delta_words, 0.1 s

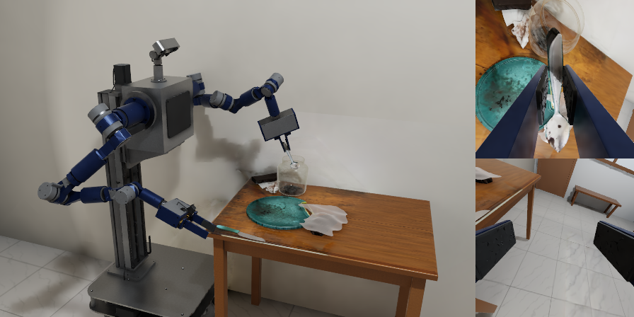R -103 752 1335, 87 38 -31, -21 -26 -94, 86. L 210 606 1799, 31 89 34, 93 -35 7, 15. Camera 875, 0 34 94, 100 0 0

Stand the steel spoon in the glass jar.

R right 0 tipaway 0 L right 20 up 30 away 46 tipaway 13 cw 8 close 15
